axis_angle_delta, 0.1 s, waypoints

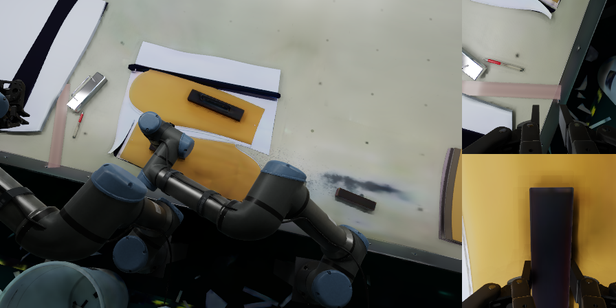R 423 340 24, 0 0 -100, -99 12 0, 38. L 361 731 356, 0 0 -100, -97 -26 0, 21. Camera 84 10 1261, 28 5 -96, 16 -99 0

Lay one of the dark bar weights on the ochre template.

right position: 0.0 0.0 -0.4; rotation: -0.55 0.75 -0.37 0.2; gripper: 0.0
left position: 0.0 0.0 0.1; rotation: 0.24 0.92 -0.30 0.5; gripper: 2.1
